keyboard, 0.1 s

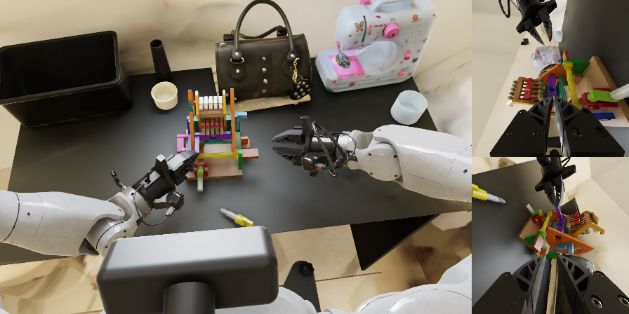R 100 718 466, -83 44 35, -23 -84 49, 20. L -101 731 442, 67 8 74, 0 99 -10, 10. Camera 856, 0 86 51, 100 0 0

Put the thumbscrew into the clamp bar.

R> a4 f9 s23 k7 e5 j3 z5 L> f1 w2 x10
